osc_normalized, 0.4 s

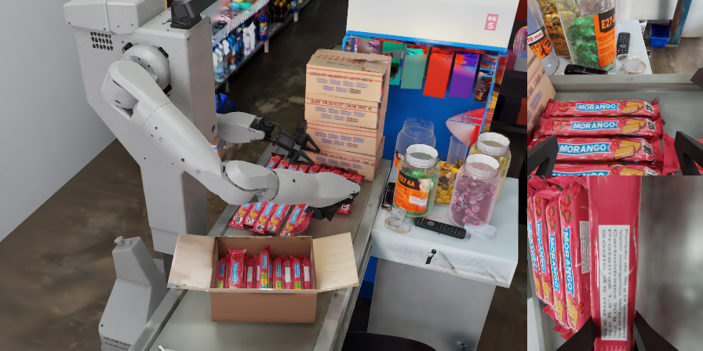R 487 54 58, -65 21 -73, 74 0 -67, 21. L 449 249 167, 93 1 -37, 1 -100 -1, 89. Camera 881 -1517 1321, -28 78 -56, 94 34 0

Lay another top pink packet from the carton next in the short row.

[0.004, -0.020, -0.076, -0.002, 0.012, -0.004, 0.67, 0.000, 0.000, 0.000, 0.000, 0.000, 0.000, -0.98]
